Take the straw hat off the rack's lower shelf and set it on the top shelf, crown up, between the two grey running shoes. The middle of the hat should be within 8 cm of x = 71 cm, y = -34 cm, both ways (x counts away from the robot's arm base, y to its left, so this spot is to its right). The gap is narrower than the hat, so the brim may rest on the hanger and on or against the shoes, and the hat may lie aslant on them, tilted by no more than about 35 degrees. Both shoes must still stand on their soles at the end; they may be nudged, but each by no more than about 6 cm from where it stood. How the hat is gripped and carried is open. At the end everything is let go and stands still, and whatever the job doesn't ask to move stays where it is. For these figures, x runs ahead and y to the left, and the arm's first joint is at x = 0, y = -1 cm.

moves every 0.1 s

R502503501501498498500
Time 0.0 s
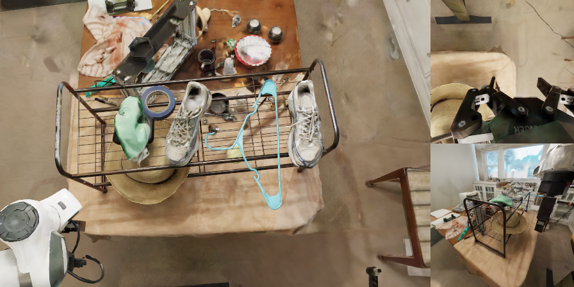C574 R392726253475597500403475502088e451627147

R504505502502496496500
R510512505505492490494
R514518507507488486494
R517523510509485483491
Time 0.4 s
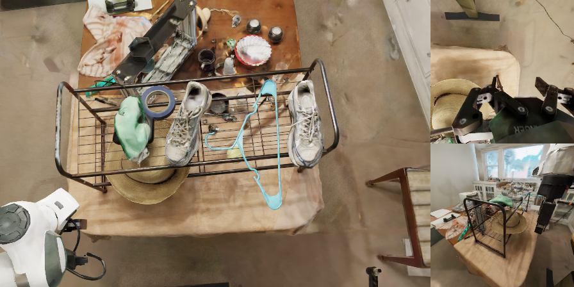C574 R395729253484599502401484493082e451627148

R518525511510483482495
R520525512510483481491
R520525512511482481495
R521524513511482481492
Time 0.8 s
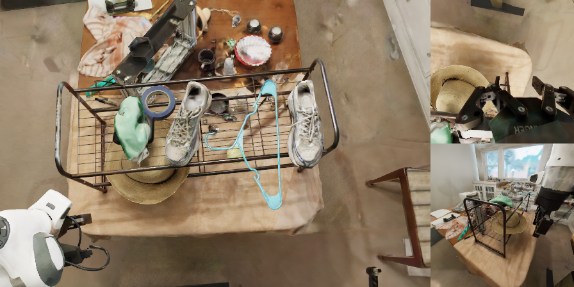C574 R400736256502599511403505475071e449627150

R521524513511483481500
R520523512511484481492
R519523512511484481495
R519523512510484482491
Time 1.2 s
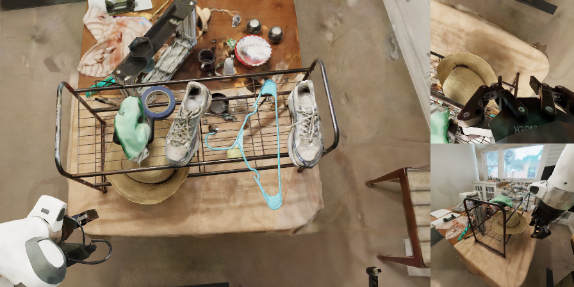C574 R406743259519595523412527460062e447627153

R519523512510484482495
R519523513510484482492
R518524512511484482495
R516524512510483483490
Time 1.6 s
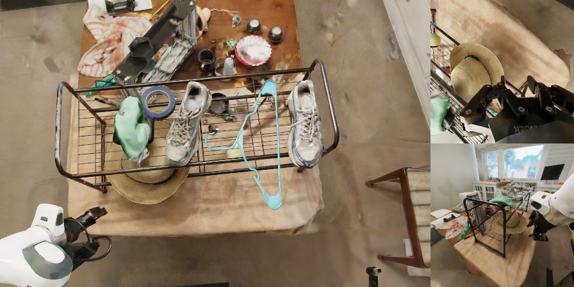C574 R412750262533587537428548450052e445627157

R516524511510483483495
R515523511510484484491
R513521511509485485500
R510517509507489489500
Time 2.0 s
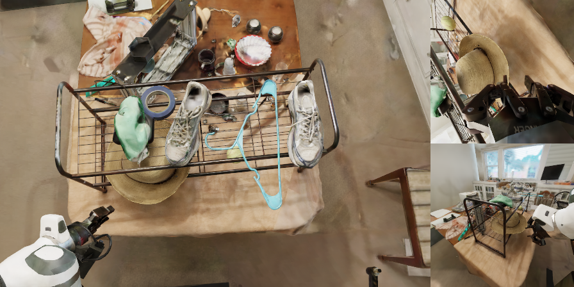C574 R417757265539577551447564444043e444628163

R509513508506491490495
R509509508506493490495
R509506508505494491500
R508506507505495492500
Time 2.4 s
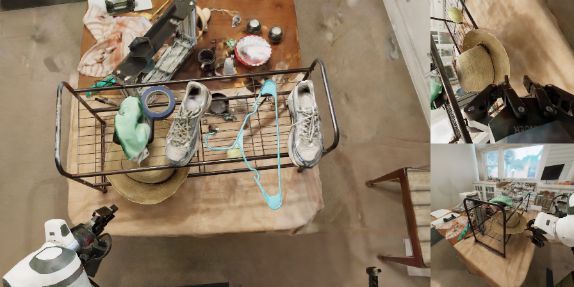C574 R419761266541571557457570443038e443629168

R508505506505495493500
R507505506505495493500
R507505505505495493500
R506503505504497495500
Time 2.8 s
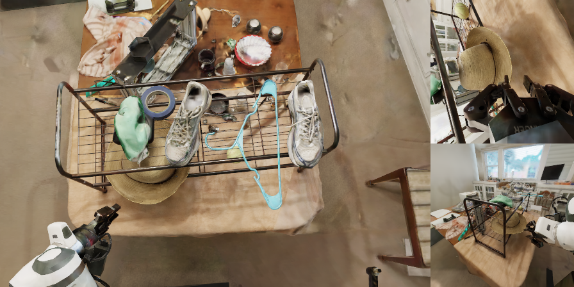C574 R421763267542566562466575443038e443630171

R504501504503498497500
R503499503503499498500
R503497503503500498500
R503497503
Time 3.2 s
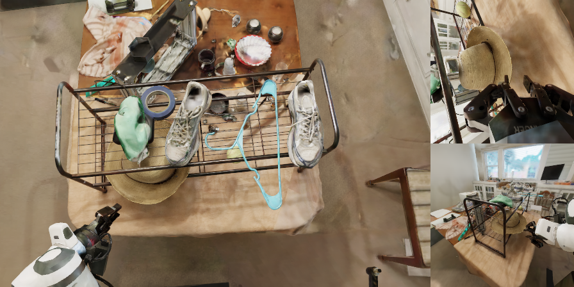C574 R421764267543565563468576444038e443630172

R502497503
R501498502
hold
hold
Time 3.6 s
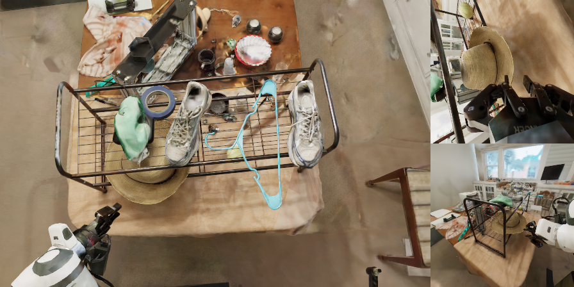C574 R421763268543563564468577445038e443630172

hold
hold
hold
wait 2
R503504504
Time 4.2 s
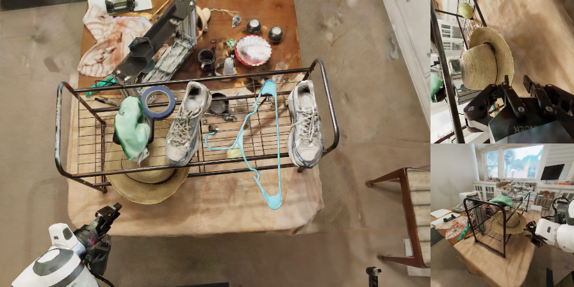C574 R421763268544563564468578445038e443630173

R506508507499499500500
R512516515
R516522521499498500500
R517526526
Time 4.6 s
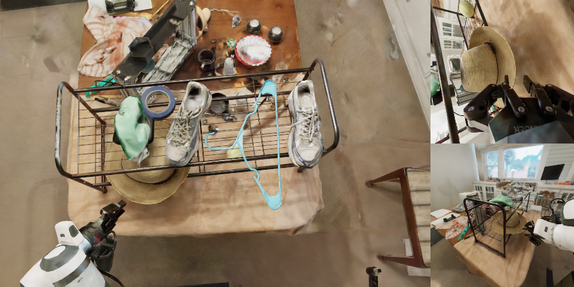C574 R425766271543562566471578445038e444631177

R515527526
R509521520
R506518518
R504515516
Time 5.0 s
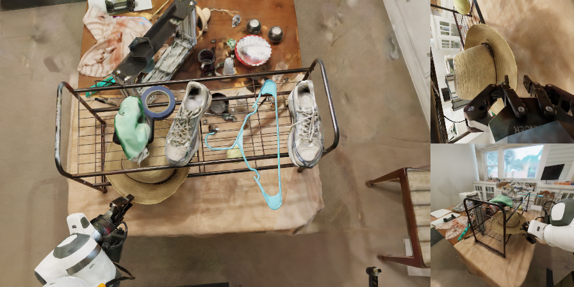C574 R429772276542563565470578444038e445634185

R504512515
R504509511
R504508510
R504507509
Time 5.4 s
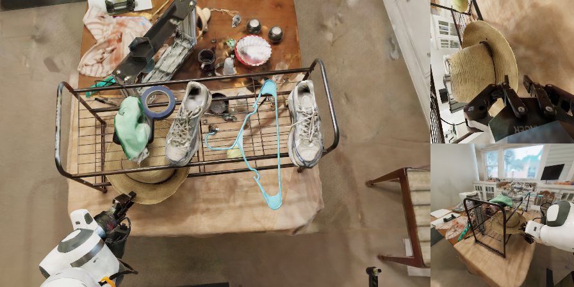C574 R430775279542563565470577444038e446636188

R503506508
R503504506500500500463
R502503505500500500463
R501502504500500500466
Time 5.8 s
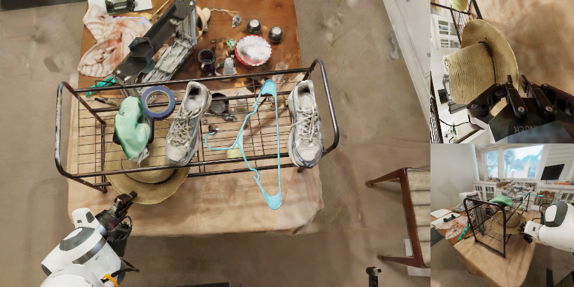C574 R430776280542563565470578444020e446637190

R501501504500500500476
R501501503500501500485
R501500503500500500491
R500500502500500500491
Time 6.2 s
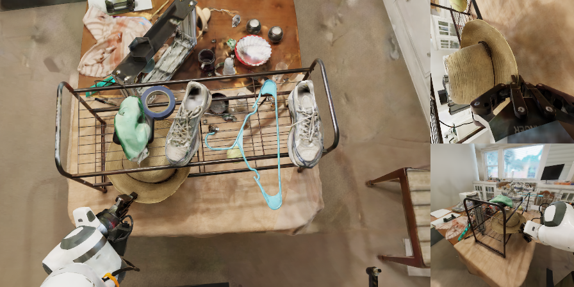C574 R431776281542563565470578445010e446637190

R499500501500500500491
R498499500
R498499500
R498499499
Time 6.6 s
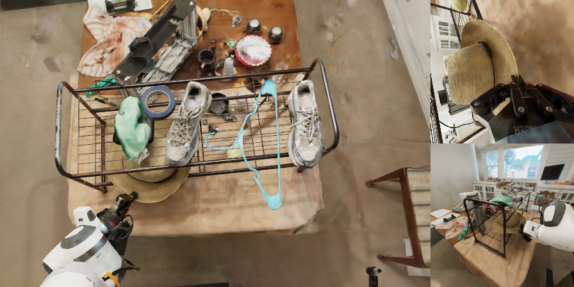C574 R431776281543563565470578445010e446637191

R498499499
R499497499
R500494500
R500492500
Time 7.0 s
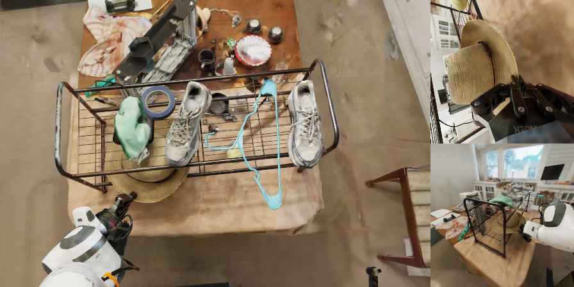C574 R430776281542563565470578445010e446637191

R501489499
R501490499
R501491498
R501491497
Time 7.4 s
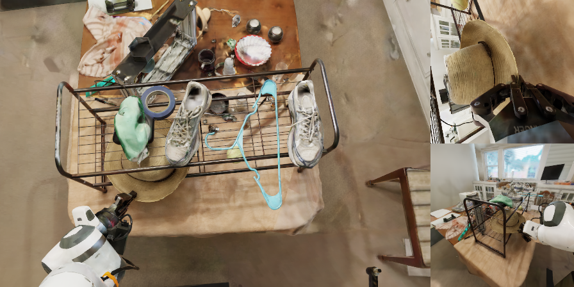C574 R430775282542563566470578445010e446637190

R501492497
R501492497
R501493497
R502495496
R502497496
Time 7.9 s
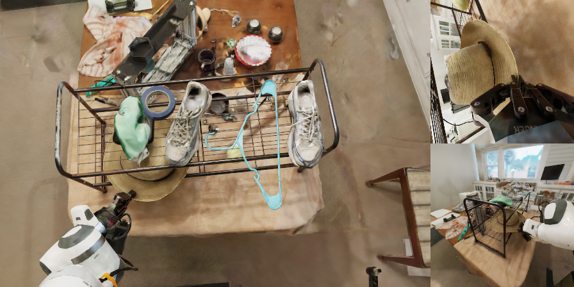C574 R430773282542563565469578445010e446636189

R503500496
R502501497
R501502498
hold
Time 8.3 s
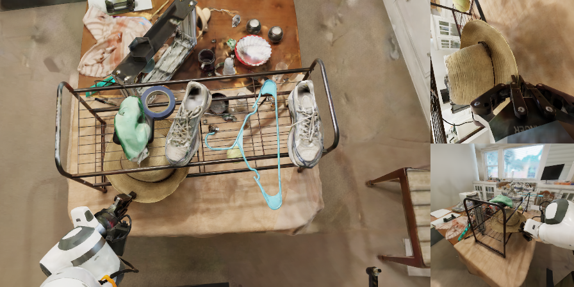C574 R431773281542563565470578445010e446636188

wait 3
R500499499
R499497496500501501491
R497494485500503502491
R495491474500504502491
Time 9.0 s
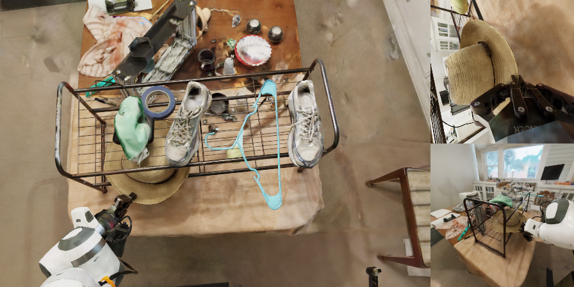C574 R431773279543564564468577444010e446635187

R493490461501506502491
R491490453501507501491
R492490452502508500491
R493490452503509499491
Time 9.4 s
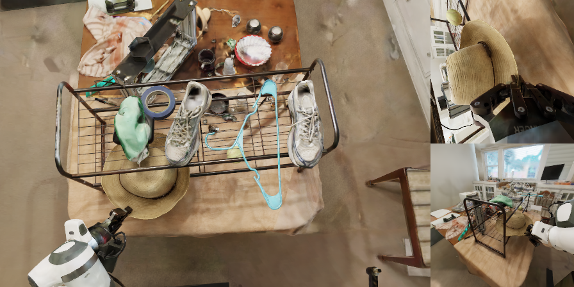C574 R427773266545567559462574444010e444633180

R496490452504510499491
R497491451504511498491
R499492464505508498491
R499488465505508498491
